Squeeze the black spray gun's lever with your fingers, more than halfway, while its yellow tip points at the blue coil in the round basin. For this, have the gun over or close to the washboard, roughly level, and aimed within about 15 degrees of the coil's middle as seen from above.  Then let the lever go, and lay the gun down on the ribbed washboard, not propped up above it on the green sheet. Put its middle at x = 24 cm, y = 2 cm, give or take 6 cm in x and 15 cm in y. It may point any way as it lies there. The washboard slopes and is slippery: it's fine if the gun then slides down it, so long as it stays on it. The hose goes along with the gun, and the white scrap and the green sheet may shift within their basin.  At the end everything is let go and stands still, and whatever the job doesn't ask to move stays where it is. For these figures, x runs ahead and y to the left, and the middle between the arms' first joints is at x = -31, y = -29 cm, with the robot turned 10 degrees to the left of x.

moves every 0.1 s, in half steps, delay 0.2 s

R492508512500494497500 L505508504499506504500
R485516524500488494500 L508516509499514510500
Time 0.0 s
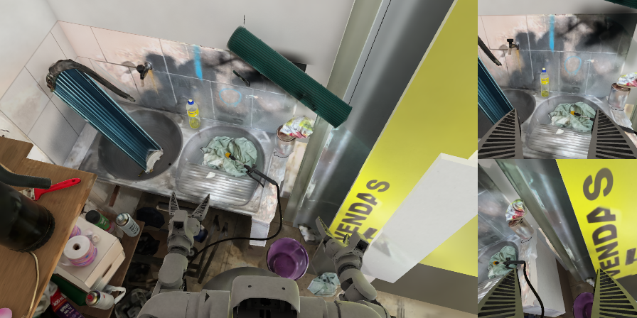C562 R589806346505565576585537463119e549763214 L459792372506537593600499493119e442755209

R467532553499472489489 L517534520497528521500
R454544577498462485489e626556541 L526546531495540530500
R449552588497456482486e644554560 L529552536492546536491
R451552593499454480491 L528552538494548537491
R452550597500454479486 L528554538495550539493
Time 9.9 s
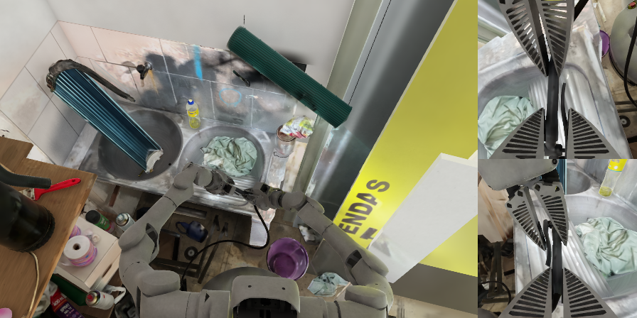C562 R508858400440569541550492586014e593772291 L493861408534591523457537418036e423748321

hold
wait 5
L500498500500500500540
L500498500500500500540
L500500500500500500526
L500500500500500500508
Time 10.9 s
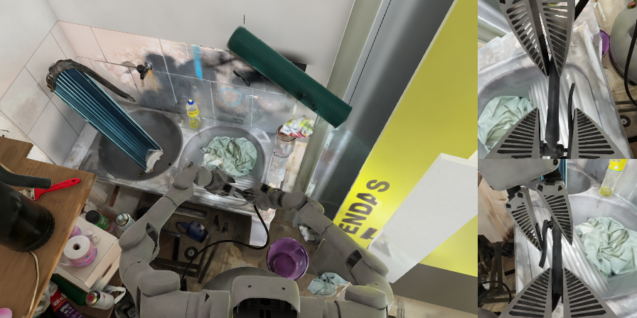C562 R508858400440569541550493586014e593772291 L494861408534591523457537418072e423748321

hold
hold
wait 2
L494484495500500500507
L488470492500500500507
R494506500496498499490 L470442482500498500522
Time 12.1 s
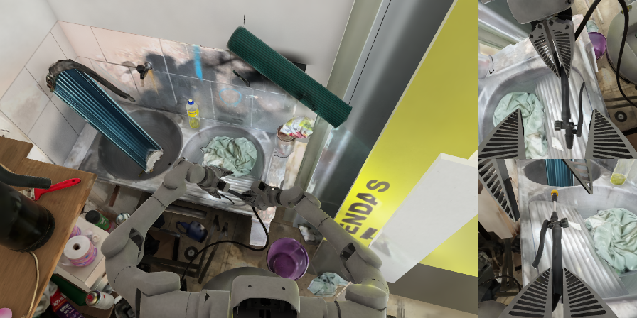C562 R505864397439575525545506589014e586769300 L487841404534591524456538419115e412742315

R480508514487496499490 L492490491e486478501
R487502518496498499490 L495498493e492478506
R493504508 L493496505
R498500506 L497496503
hold
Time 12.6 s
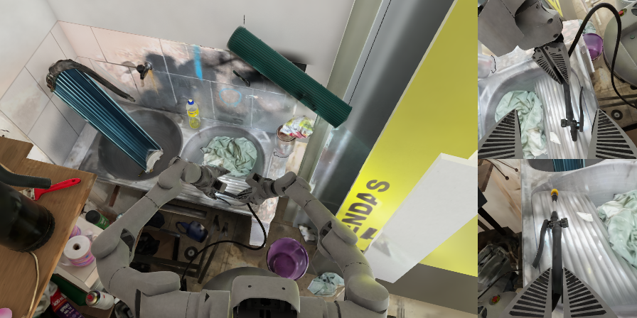C562 R502868399439578515543516589014e571763312 L485838402533591524456538418119e408739313

R502498504e489494506
R502498504e489494506
hold
hold
hold
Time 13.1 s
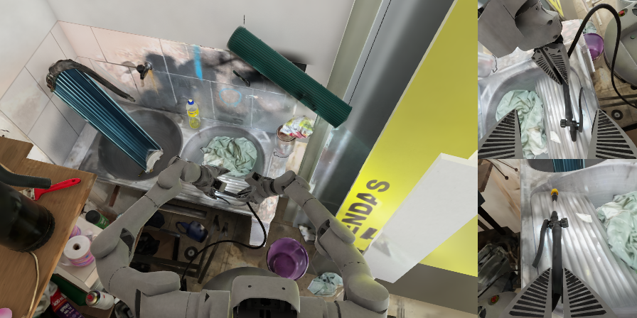C562 R501867400439578515543516589014e569762313 L485838402534591524456537418119e408738313

R500500500499498502523e490496505
R500500500500498500523e490496505
R500496506500500500519
hold
R504504498
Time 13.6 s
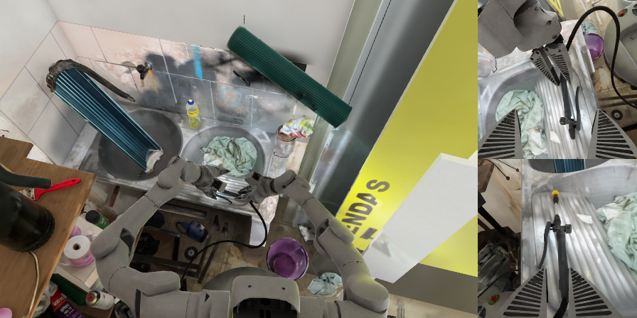C562 R501867400439578514542516589034e568762313 L485838402534591524457537418119e408738313

hold
hold
R502492501
R503486503
R513476498
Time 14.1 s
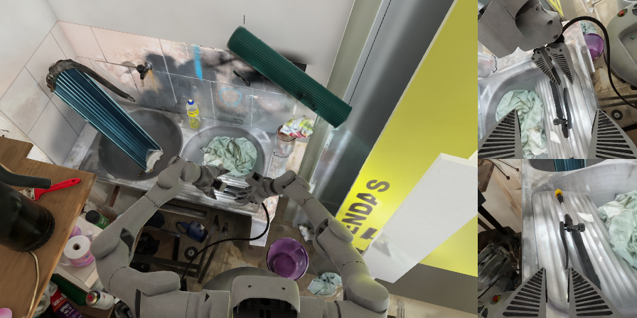C562 R500866400439578514541516590034e569762313 L485838402534591524457537418119e408738313

R517466493
R526454491498502499524
R536448489498502499524
R543444487498502499540
R547442486497502500536
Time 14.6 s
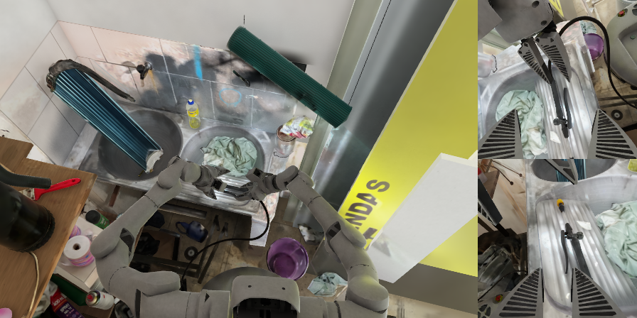C562 R504855399439578515541516590056e580763311 L485838402534591524457537418119e408738313

R543452487497502500540
R539462489498502499527
R528476490498502499520
R519486493497502500511
R508496494497500500505
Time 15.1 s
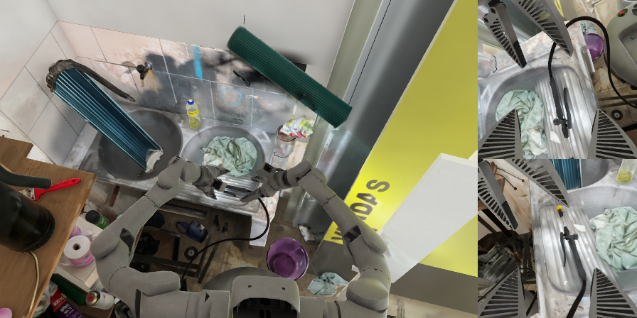C562 R512842398439578515542515590115e591763308 L485838402534591524457537418119e408738313

R505500497
R504502498
R504502498
R504502498
R504502498
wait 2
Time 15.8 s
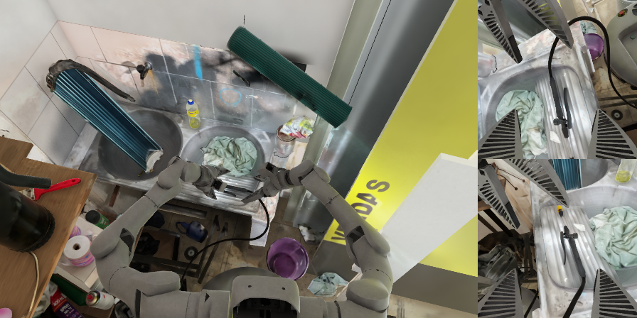C562 R513842397439578514542516589118e593763308 L485838402534591524457537418119e408738313

hold
hold
hold
hold
hold
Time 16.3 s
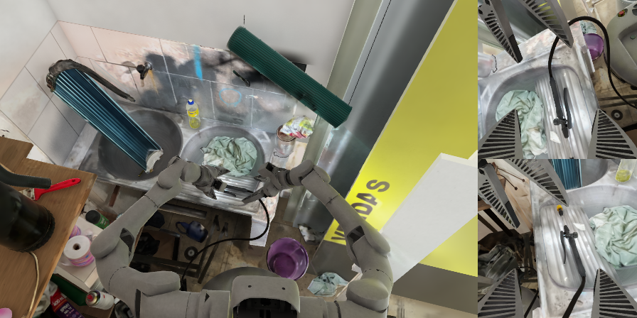C562 R513842397439578514542516589118e593762308 L485838402534591524457537418119e408738313

hold
hold
hold
hold
hold
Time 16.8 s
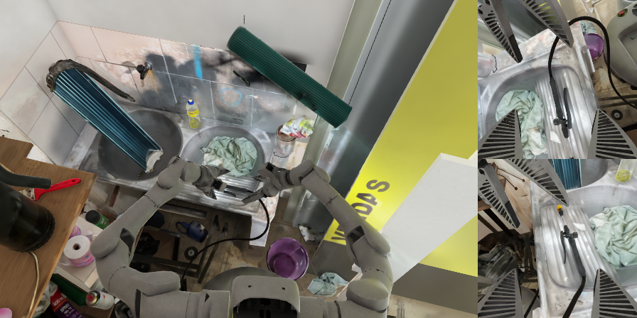C562 R513842397439578514542516589118e593762308 L485838402534591524457537418119e408738313

hold
hold
hold
hold
hold
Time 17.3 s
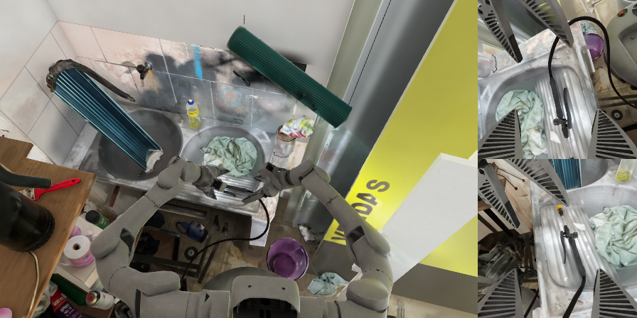C562 R513842397439578514542516589118e593762308 L485838402534591524457537418119e408738313

done
